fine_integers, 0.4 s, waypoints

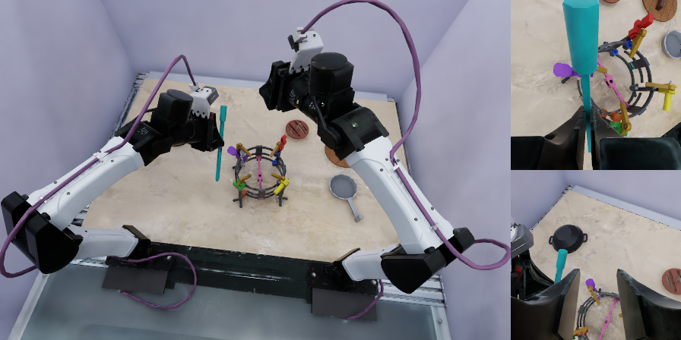R 350 -36 406, 77 58 -25, 55 -81 -19, 39. L 302 94 232, 60 -52 -60, -40 -85 33, 6. Camera -118 -37 864, 47 3 -88, 10 -99 2
34966,-3633,40581,-21007,-4816,-15208,3911,30212,9408,23232,24255,-3382,10251,584

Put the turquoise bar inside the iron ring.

35115,-3846,41541,-20987,-4679,-15682,4016,36071,1169,31472,19062,-8968,14273,0
